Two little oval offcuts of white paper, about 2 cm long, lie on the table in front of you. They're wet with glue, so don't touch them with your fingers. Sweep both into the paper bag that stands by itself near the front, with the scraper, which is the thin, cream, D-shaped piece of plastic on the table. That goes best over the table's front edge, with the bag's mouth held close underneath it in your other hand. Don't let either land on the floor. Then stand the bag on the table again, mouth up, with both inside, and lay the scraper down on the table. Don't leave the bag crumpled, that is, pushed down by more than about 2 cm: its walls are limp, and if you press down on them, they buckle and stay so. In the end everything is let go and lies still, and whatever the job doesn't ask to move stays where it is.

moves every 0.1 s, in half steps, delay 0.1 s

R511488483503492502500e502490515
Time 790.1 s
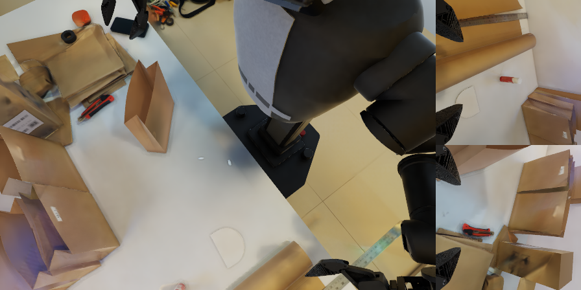C572 R421656388456559433416498554093e530635425 L551659209420558484477496597092e620638299

R539462437510474504500e503460551
R589448379512450503500e502426588
R647460346514436497500e497404599
R673484360513438487500e491404586
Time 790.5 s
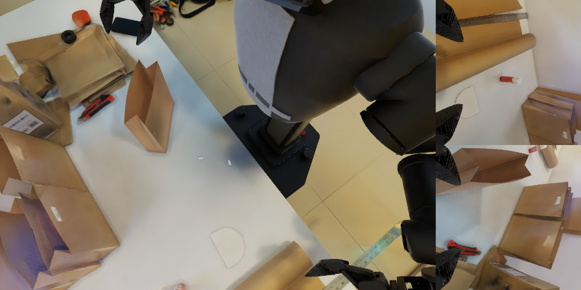C572 R437646366476563426404495527093e530626436 L551659209420558484477496597092e620638299

R638498409508456486500e486432557
R563502466504482493500e494470522
R515502495
hold
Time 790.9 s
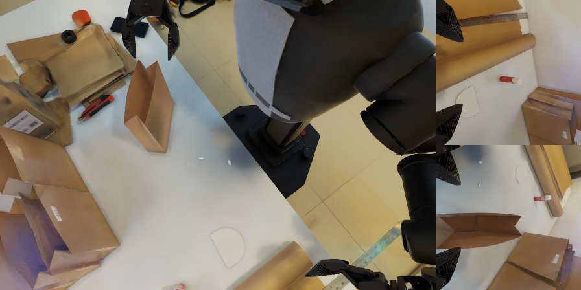C572 R455646355494567426400500508093e529616444 L551659209420558484477496597092e620638299

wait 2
L494504499e498502499
L477518495503494502500e490508496
L454540490508488503500e478516494
L430558492513484501500e468522487
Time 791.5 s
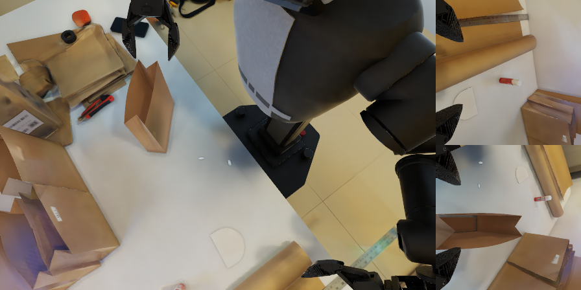C572 R455646355494567426400500508093e529615445 L547663207421558481472494596092e617639299

L410572501516482501500e460526485
L397582514517484496500e453528485
L391590529518484490500e445530482
L388588544517486487500e441530482
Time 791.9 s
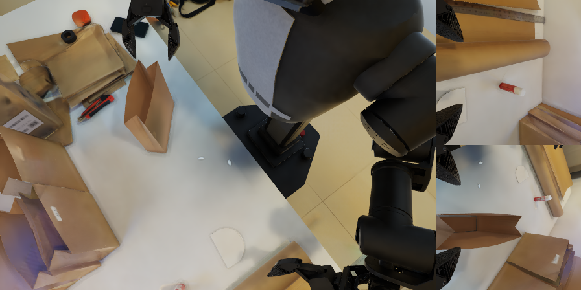C572 R455646355494567426400500508093e529615445 L530680208428565476457485589092e609644296

L392584560514492481500e439526484
L402576571510496476500e438522485
L413562576506500475500e442520488
L430550575501502475500e447514491
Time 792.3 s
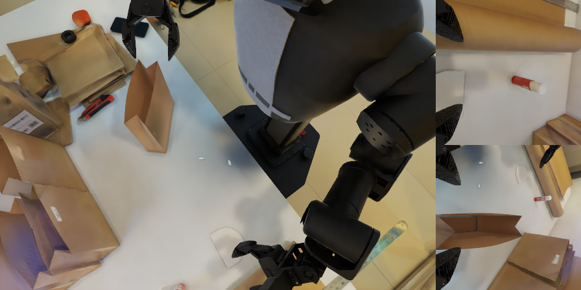C572 R455646355494567426400500508093e529615445 L512697220442578476449488585092e598649293

L448536569497504475500e455512493
L463522557495506478500e462508493
L472512541495506485500e471506494
L483506524496504491500e482504496
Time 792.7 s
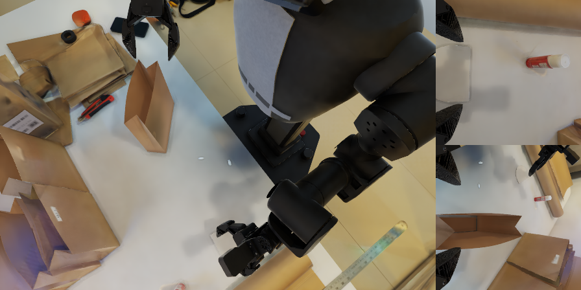C572 R455646355494567426400500508093e529615445 L505703230455585474449499586092e590651292

L493502512e490502496
L497500505e494502491
Le495500490
Le496500488
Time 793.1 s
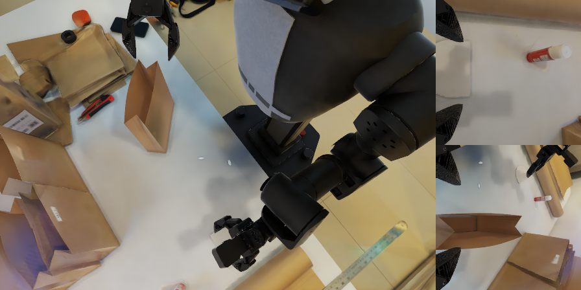C572 R455646355494567426400500508093e529615445 L504703232456586474450501587092e589651293

Le496500488
R502502501500500500460 L493510496500500500463
R504504500500500500460 L490520489500500500463
R506504501500502500460 L490522486500500500468
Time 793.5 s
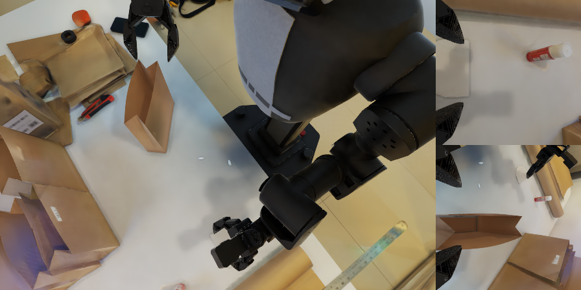C572 R455646355494567426400500508070e530615445 L503705231456586474450501587073e588651293

R507504500500502500467 L491522485500500500483
R507504500500500500481 L488520485500498500495
R505508496500500500490 L490522486
R505514491e506486506 L488522485e498500485
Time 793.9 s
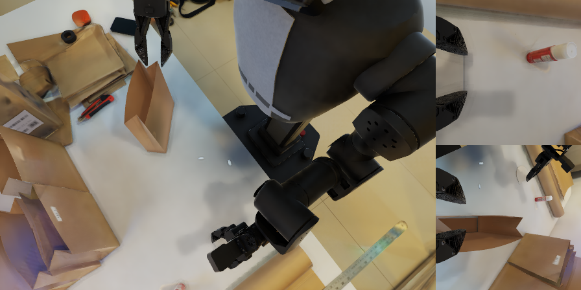C572 R456647355494567426400500508037e531614445 L501709228456586474450500586056e586651292

R504516486e497488508 L491524488e503500483
R506518483 L497524482
R502518482 L496524488
R499518483 L498524492
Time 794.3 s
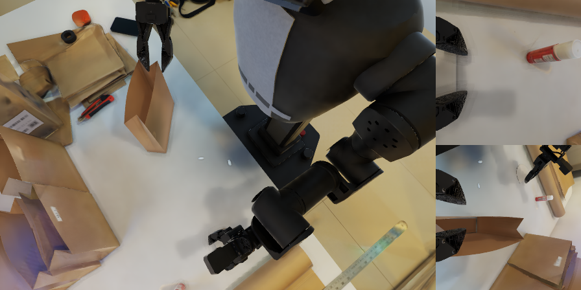C572 R457650352494567426400500508037e530613446 L499715226456586474450500586056e586651290

R497518482 L500526496
R497518482 L504522500e516498489
R499518483e483496508 L509520505e522496488
R499518483e481494507 L521514501
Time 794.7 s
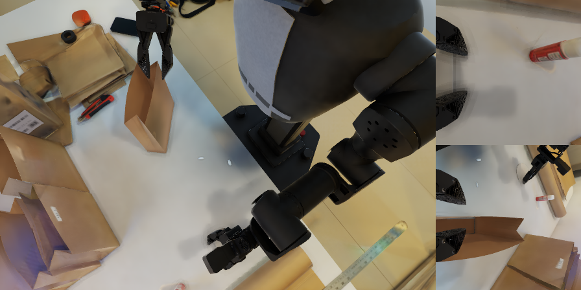C572 R456654348493567426400499509037e527614446 L498718226455585474450500586056e587651290

R502518482 L529514511
R500518481 L537514516502496497500
R498518480 L542514516502492497500
R499512490500500500464 L541514518502488497500e526494519
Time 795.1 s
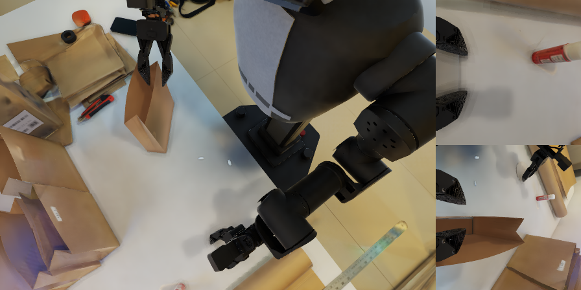C572 R456657344493567426400500509037e523614447 L501718227454585472448500585056e591651292

R499504497500500500464 L541514518503488495500e527494517
R497502501500502500474 L544514520503488495500
R500502500500502500494 L544514520503488495500
Re496490507 L542514524502488497500e525492525
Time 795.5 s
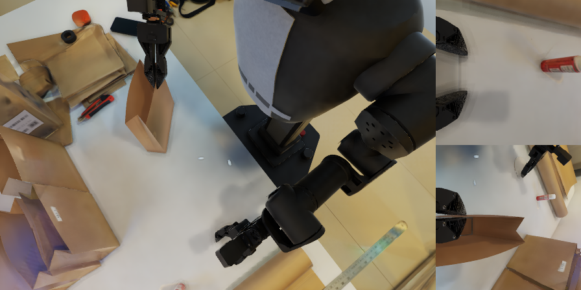C572 R456657344493567426400500509002e523614447 L506718230457585468441500581056e594650296

Re495488509 L542514524502488497500e530490521
L543514522503488495500
L538514519503490495500
R499490502 L536514522503490495500
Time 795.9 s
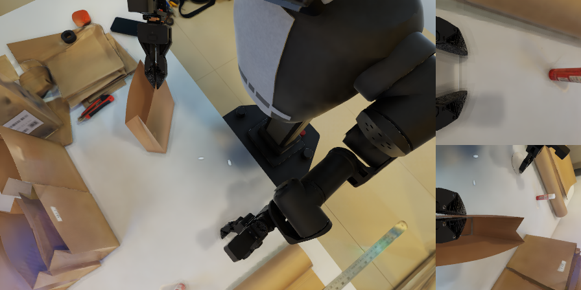C572 R456657344493567426400500509002e522614447 L511718233460585465434500575056e598648301

R499480502 L539514524503490495500e531488514
R499470497 L540514527502490497500e538486511
R499474494 L537514520502492497500
R499484494e490488508 L536514522503492495500
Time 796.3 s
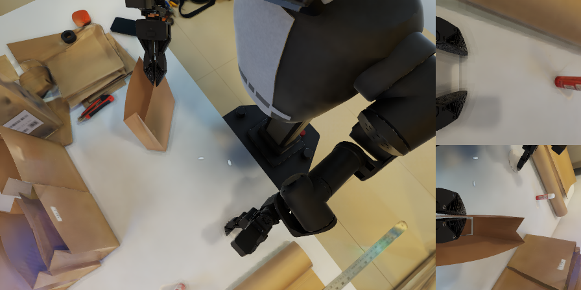C572 R456654344493568427400500510002e521614448 L516718235462584462429500571056e602646305

R500492496e491484511 L535514527503492495500e527486514
L538514530503492495500e535484508
L539514529503494495500
L538514530503494495500
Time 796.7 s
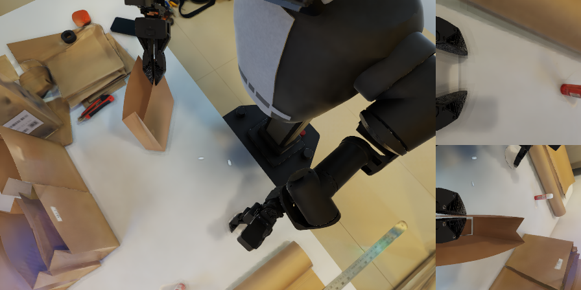C572 R456653344493567426400500509002e520613448 L520718239465585460425500566056e606643308

L535514531503494495500
L534514533e542480497
L534514533e552478485
Re494484510 L535514531
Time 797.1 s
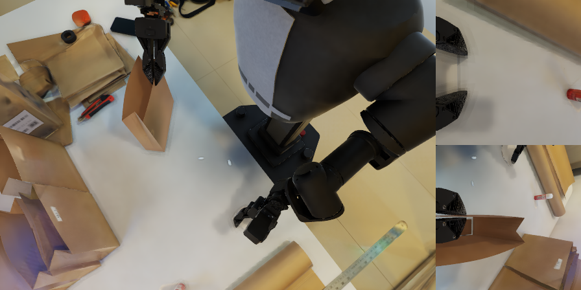C572 R456653344493567426400500509002e520612449 L524718243466585459423500564056e611640310

Re494482510 L533514534
R500504504 L533514537
L533514534504500498500e543476484
L533514534e549474474
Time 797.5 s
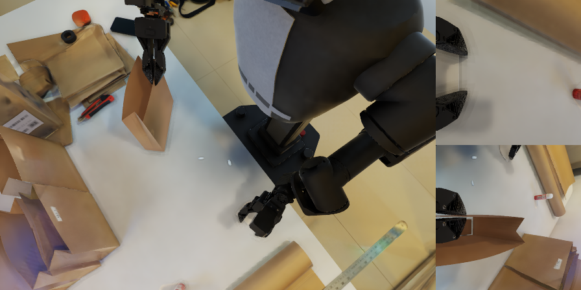C572 R456653344493567426400499509002e519610450 L528718247466584459422499563056e618636310

L534514533503502495500
L533514534503502495500
Re492484509 L533514537503502495500e536474484
Re492484509 L532514539503502495500e539474475
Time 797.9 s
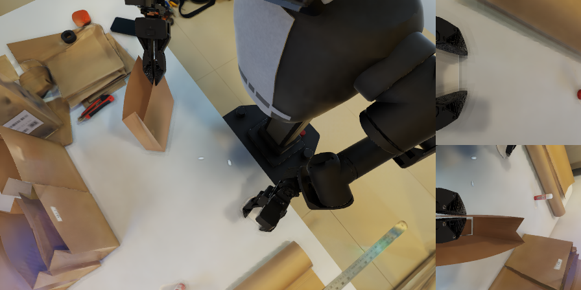C572 R456653344493567426400500509002e519610450 L532718251466584458422499563056e624632308

L531514538503502495500
L531514538505502496500
L530514535505502496500e526476488
L532514536503502495500e528476482
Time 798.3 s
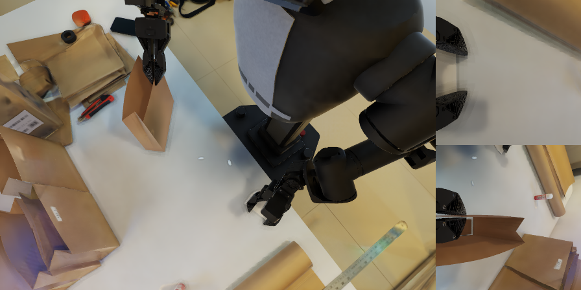C572 R456653344493567426400500509002e519608451 L535718256466584459422499563056e630628306

Re492484509 L532514539503502495500
Re492482509 L532514539505502496500
L534514540505502496500
L534514540503502495500e521476492
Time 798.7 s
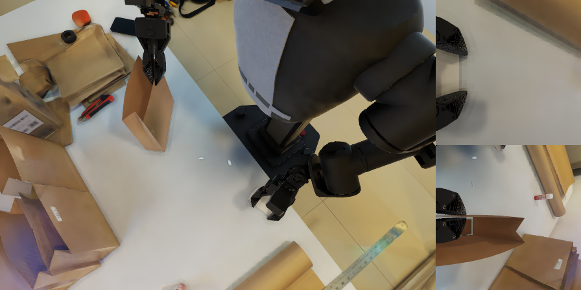C572 R456653344493567426400500509002e518607452 L539718260466584458422500563056e634623304

L533514542503502495500e521476489
L532514539505502496500
L532514536505502496500
Re490484508 L524502526503502495500
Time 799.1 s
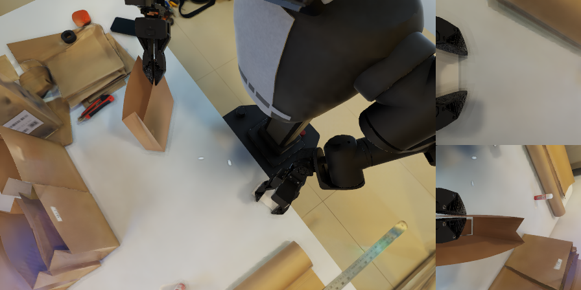C572 R456653344493567426400500509002e518606452 L542718264466584458422500563056e637620304

Re490482508 L517492518503502495500
L515484514
L514480508
L513488506e512486488
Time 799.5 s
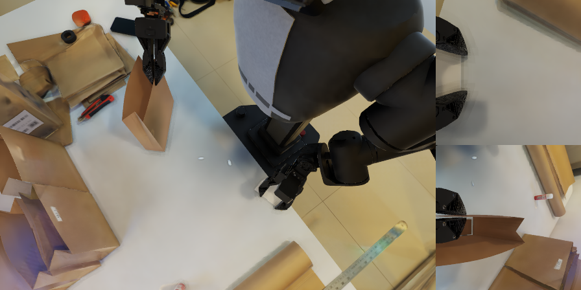C572 R456653344493567426400500509002e517604453 L545716268467586460423500564056e639616304

L511490505e512486488
L513488510
Re490482508 L514486511
Re490480508 L514488508
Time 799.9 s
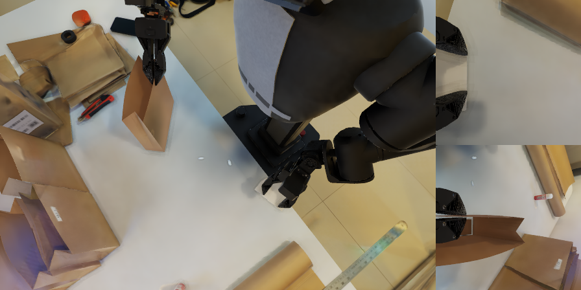C572 R456653344493567426400500509002e517604453 L548714269467586460423500564056e641613303

L512490507
L510490506
L509490505
L509492505
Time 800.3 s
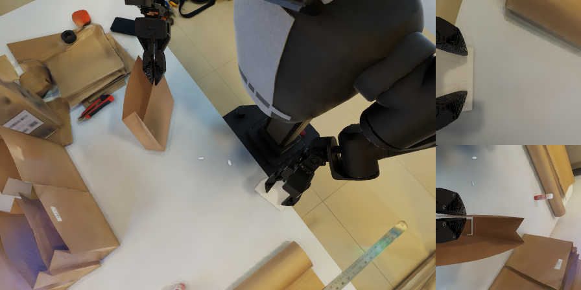C572 R456653344493567426400500509002e516602454 L550712271467586460423500564056e643610304

L507492504
Re491482506 L506492506
Re490482508 L505492503
L507494504
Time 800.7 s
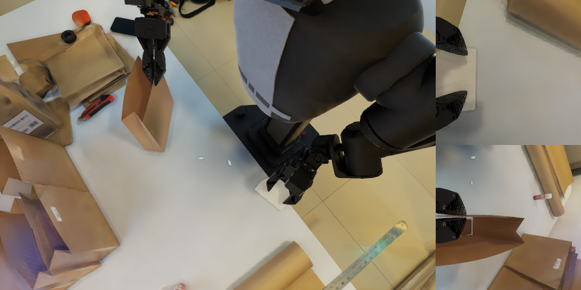C572 R456653344493567426400500509002e515601454 L551711272467586460423501564056e644608304

L505494503
L505494503
L504494505
L505494503
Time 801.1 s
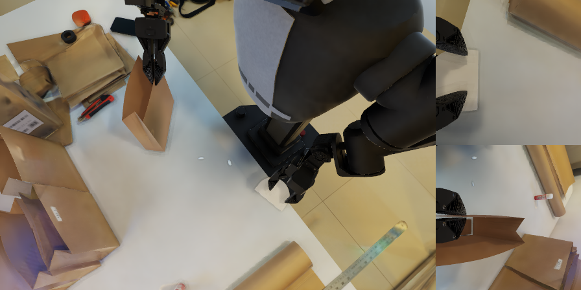C572 R456653344493567426400500509002e515599455 L552710272468586460423501564056e644606304

Re491482506 L504494505
Re491482506 L505494503
L505494503
L505492503
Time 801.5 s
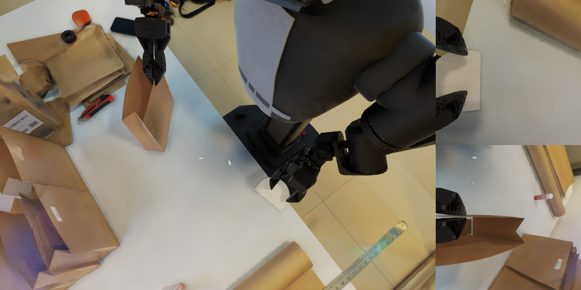C572 R456653344493567426400500509002e514598455 L553709273468586460423501564056e645605304

L503494502
hold
hold
hold
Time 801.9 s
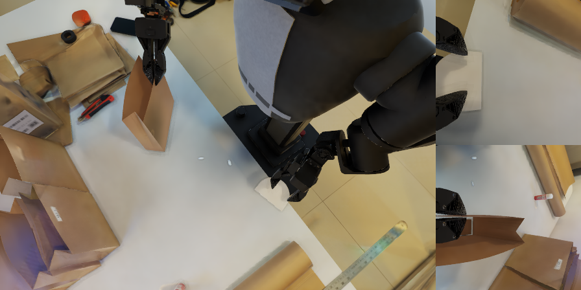C572 R456653344493567426400500509001e514598456 L554708273468586460423501564056e645604304

hold
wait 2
R509500508500492500500 L509502505510496511494
R518500516500486500500 L520504510520494522494
R520504524501486498500 L539510510521492523495
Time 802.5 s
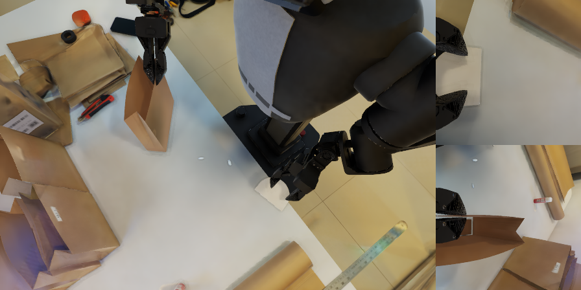C572 R458653345497567426400499503001e515596456 L554708275460585466422488562052e647600304

R520504524501486498500 L540510508520492522500
R518504525500486500500 L540510508521492520500
R518502525500486500500 L538508507520494522500
R519504526501486498500e509474505 L538508507520494522500
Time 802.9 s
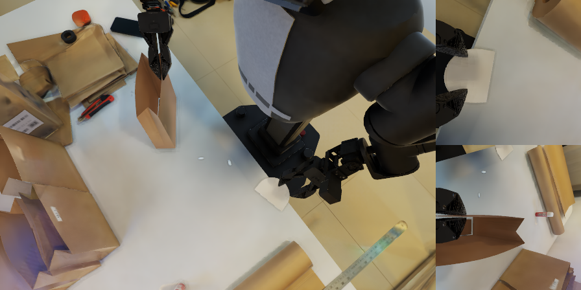C572 R462653349506566425400500492001e518592457 L559708277445580476424464554050e649591303

R520504524503486499500e505476503 L539510510522492521500
R522506525503486499500 L535510508521492523500e500490507
R521502523500486500500 L535510508520492524500e499498506
R518504525501486498500 L531512503522490525500
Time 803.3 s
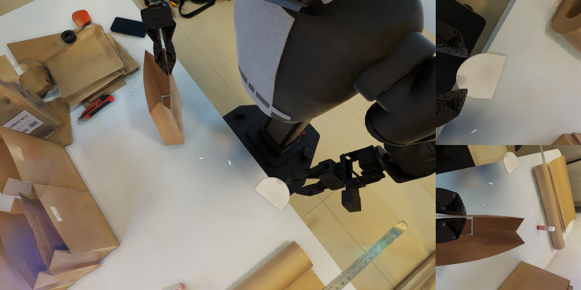C572 R467653354514566427402500481001e519588457 L564709280431571486431441542050e650588302

R519502523501486498500 L527514502523492524500
R519502523502486501500 L517514499522492525500
R520502524502486501500 L512514500524492526500
R520504524501486498500 L507514500524492526500
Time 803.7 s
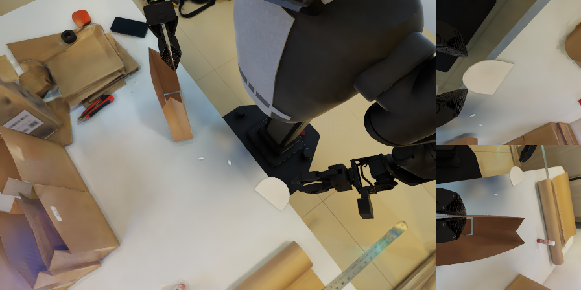C572 R471653358522567429405500470001e520587457 L568710281418557493443422526050e649593300

R520504524501486498500 L504514500524492529500
R520504524500484500500 L503516499524492529500e483556494
R521502523500484500500 L501516498524492526500e480560495
R520504522503486499500 L499514494524490526500
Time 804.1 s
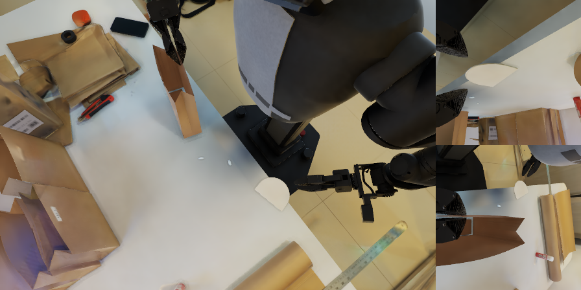C572 R475653363530566432409499459001e521585457 L568712282408539497461408508050e646603297

R521502523503486499500 L497516498525490527500
R521502523500484500500 L492516497525492527500
R520502524500484500500 L488516497524492529500
R521504523501486498500 L480514497516494519500
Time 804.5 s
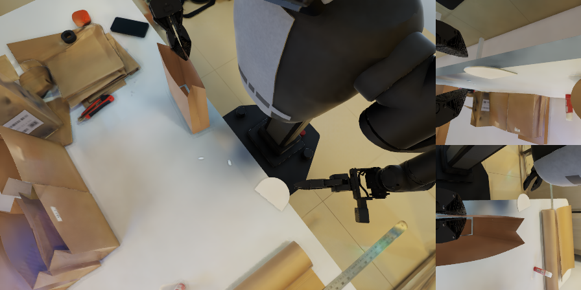C572 R479653367538567436414499449001e521585458 L567713282402518497483402489050e641615294

R522504521502488497500 L473512498509496508500
R522502521502490497500 L469502497504498505500
R522502521504492498500 L469502497
R525502520505496496500 L468502499
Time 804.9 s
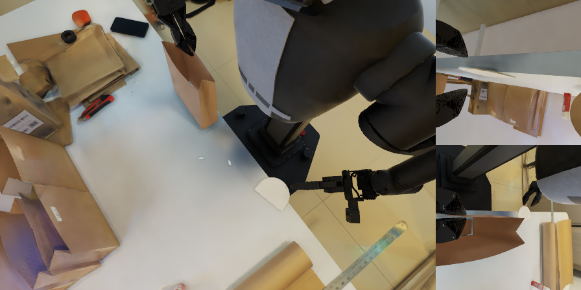C572 R483653371544567440418502443001e521583458 L562715281401515496486402485050e637621293

R526500519503498495500 L468500499
R526500519503498495500 L466498498
R524500517503500495500 L478498498502498501460
R524500517506500494500 L491498499502498501460
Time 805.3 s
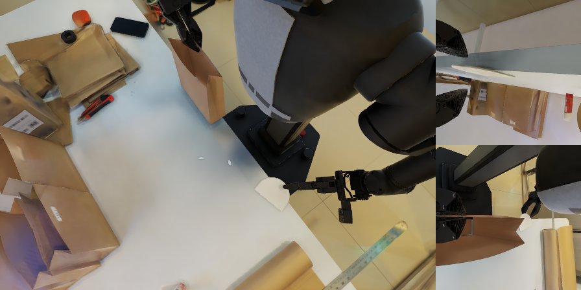C572 R488653375546566441419506442001e524581457 L556714281401514496487402485042e637622293

R524498517506500494500 L497502501500500500460
R526496516504498493500 L497502501500500500476
R524490515505500491500 L497500501500500500490
R522484514505500491500
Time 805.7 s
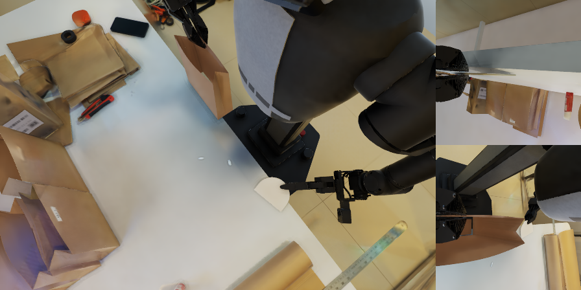C572 R493652378550566444419512442001e527578457 L556714281401514496487402485002e637622293

R524484515507500493500
R520486513507500493500
R515488509504500493500 L497500501502500497498
R512490507503500495500 L494496501503502495498
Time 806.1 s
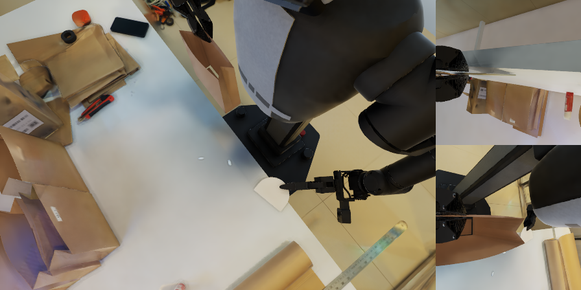C572 R496650381553566447420518443001e529575456 L555714281401514496487402484002e637621293

R509494505e493476500 L492488505505504491498
R504498500e489478503 L490484505505506491498
L489480507505506491498
L488480504504506493498
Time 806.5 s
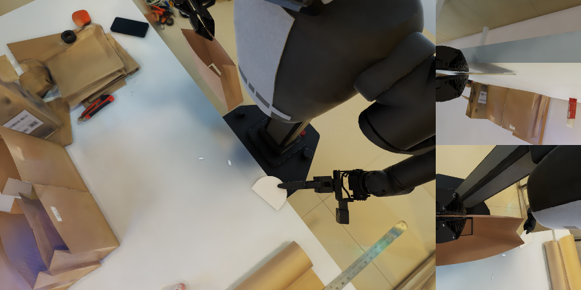C572 R497649381554566447420520443001e528572456 L553712282402521499479404481002e640618293

L489480503503506495498
L490482501e508488503
L490484501501504498498e506490506
Re492488502 L490486501503504495498
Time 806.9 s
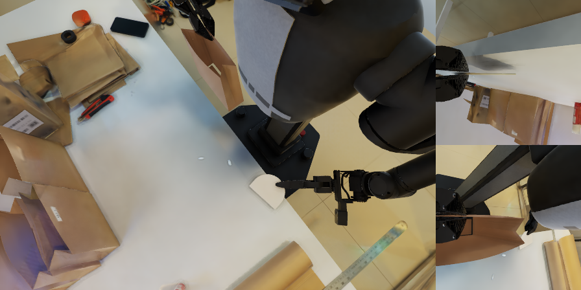C572 R497649381554566447420520443001e528571456 L551710283403525503474406480002e642614292

Re492488502 L489482498
L493484500503502499498
L493486500
L493486500501502498498
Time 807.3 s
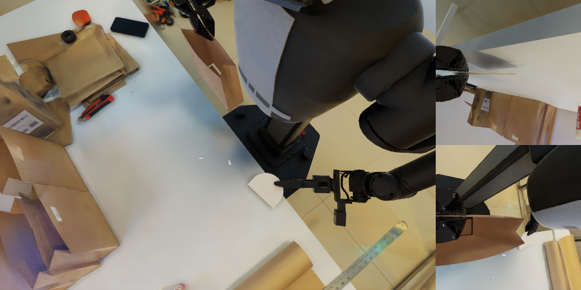C572 R497649381554566447420520443001e527570457 L550708283404528505472407478002e643612292

L493488500501502498498
L493488500503502499498
L494488499
L494488499501502498498
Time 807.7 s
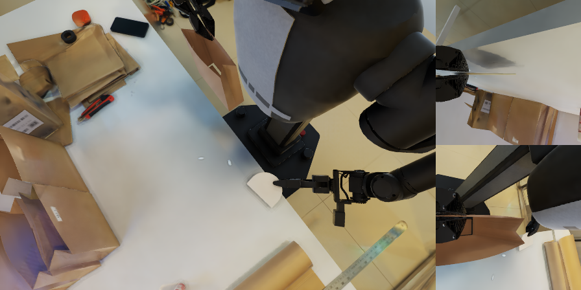C572 R497649381554566447420520443001e527570457 L548707283405530506469408477002e643611292

L493488500
L493486500502504501498
L494488501503504499498
L494488499
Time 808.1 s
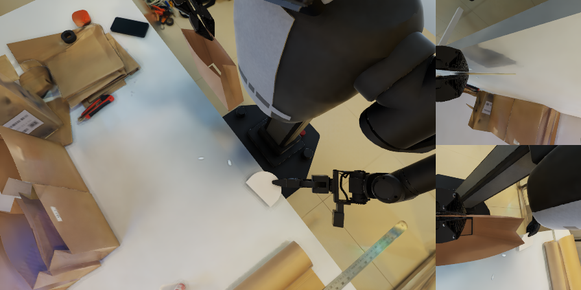C572 R497649381554566447420520443001e527570457 L548706284406532509467409477002e644610291

L493488500503502499498
L493488500
L494488499
L497492501
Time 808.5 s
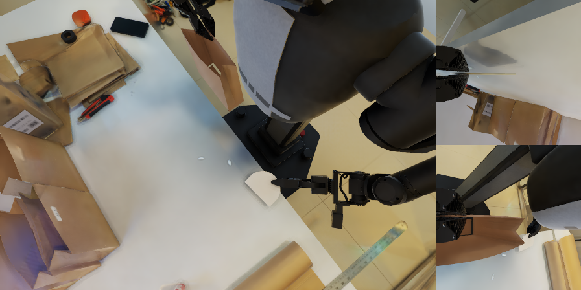C572 R497649381554566447420520443001e527570457 L547705284406533510465409476002e644609290

Re494492501 L498494499
Re494492501 L498494499
L498494499
L498494499
